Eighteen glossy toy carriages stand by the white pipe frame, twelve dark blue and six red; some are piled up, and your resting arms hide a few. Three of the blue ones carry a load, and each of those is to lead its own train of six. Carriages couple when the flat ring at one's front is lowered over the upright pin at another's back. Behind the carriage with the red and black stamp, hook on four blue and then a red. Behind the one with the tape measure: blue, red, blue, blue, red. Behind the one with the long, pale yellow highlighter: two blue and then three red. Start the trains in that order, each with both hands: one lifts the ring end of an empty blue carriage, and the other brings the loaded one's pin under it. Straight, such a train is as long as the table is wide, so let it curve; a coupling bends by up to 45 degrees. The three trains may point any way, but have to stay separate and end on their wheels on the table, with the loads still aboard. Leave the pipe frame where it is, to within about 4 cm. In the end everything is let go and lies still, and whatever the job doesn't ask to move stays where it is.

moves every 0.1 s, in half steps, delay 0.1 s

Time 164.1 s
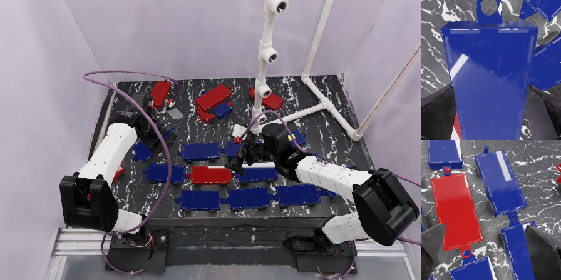C557 R506693363413535536533485593091 L438696372519589541559523423071

R657480541502504516500 L493530341514588516490
R658486528501502517500 L497544346510586514490
R652488526501500520500 L498570366504576512490
R644490528503500521500 L502590382501566510490
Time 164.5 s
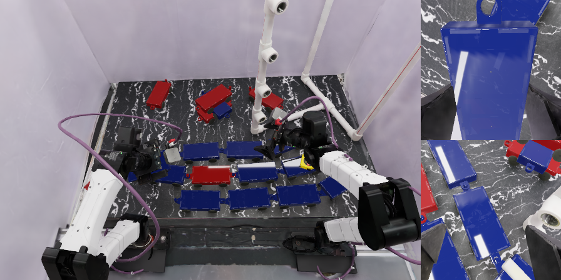C557 R535689375417527548546486588091 L435696349528585544524538411071

R620496546501498517500 L502604416496548507490
R599500568500500514500 L505610441493536503490
R568490613505502508500 L508592469487524501490
R546482643506506502500 L508576484482518498490
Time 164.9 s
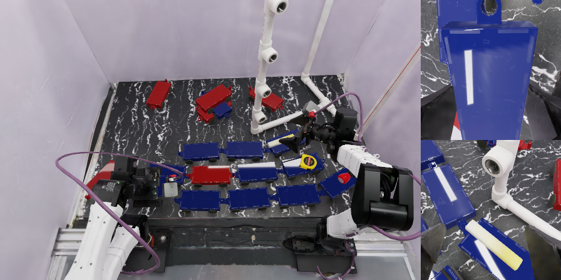C557 R557693384419522554554492584091 L434708335532586538503540408071

R514484671504512493500 L510558495478512498490
R493492685499516490500 L511552498473508497490
R467502688493522486500 L509548497476506497490
R453510688485524486500 L508542495479506496490
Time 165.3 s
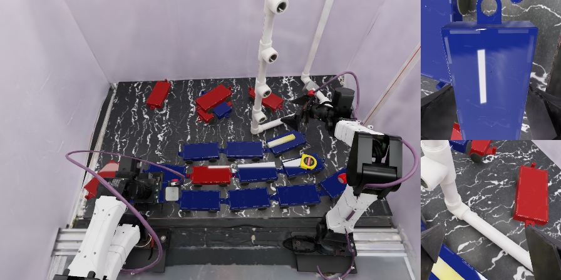C557 R560692409421522558556487582091 L434715334532590528499530405071

R458520673478528486500 L508532495488504497490
R464526660475530487500 L510526495492504495490
R474530629474528488500 L509524494493504496490
R479530603475524491500 L507524493493502496490
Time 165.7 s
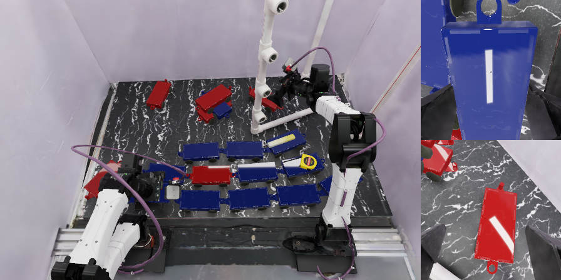C557 R552694437428529563561484577091 L434717334532592524498526404071

R483532575475520494500 L507524493493502496490
R487530558480518494500 L507524493492502495490
R488536537481514497500 L507520493493502496490
R490542527482512498500 L505512496495502497490
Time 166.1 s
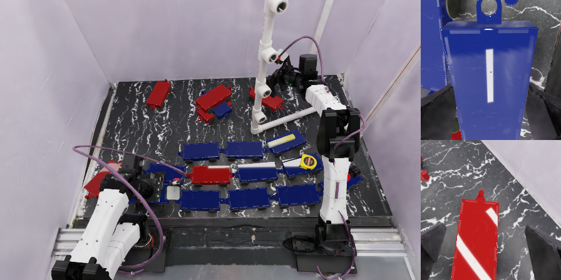C557 R550698450434536566566485574091 L435719333533592523498525403071

R491552513481508500500 L506504499
R493560507481508500500
R492550502483506501500
R492536502487506501500
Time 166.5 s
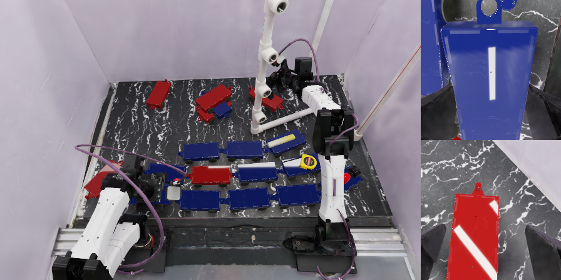C557 R550706452436541565567489573091 L435720333534592521498523403071

R489516502492504502500
R488500504494504501500
R488498504
R488498504
